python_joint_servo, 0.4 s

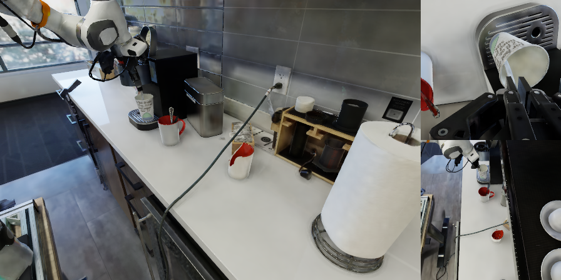R joints 61 7 -33 -113 9 139 34, 575 329 221, 26 20 -94, 17 95 25, 10. Camera 249 -579 530, 53 66 -54, 78 -62 0
arm.servo_j([1.066, 0.117, -0.574, -1.979, 0.154, 2.418, 0.598])
arm.gripper.move(0.010)

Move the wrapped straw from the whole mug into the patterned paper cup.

arm.servo_j([1.047, 0.159, -0.564, -1.979, 0.217, 2.477, 0.540])
arm.gripper.move(0.000)
